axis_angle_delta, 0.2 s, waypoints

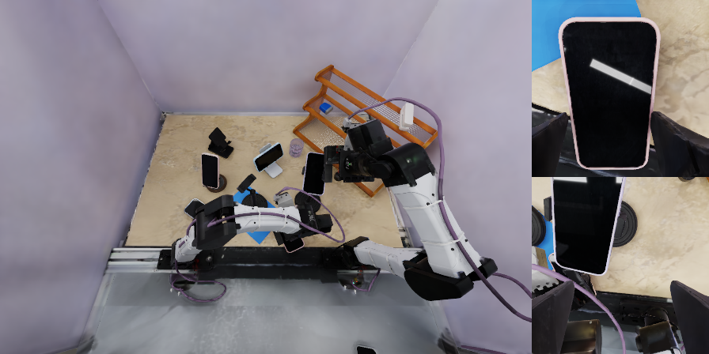R 210 -215 290, 54 9 -84, 6 -100 -7, 89. L 96 -79 47, 35 15 -93, 41 -91 1, 75. Camera -108 12 855, 48 0 -88, 0 -100 1

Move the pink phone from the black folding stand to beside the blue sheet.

right position: 0.0 0.0 0.0; gripper: 8.9
left position: 1.3 0.8 -0.3; rotation: 0.94 -0.24 -0.23 2.2; gripper: 3.5
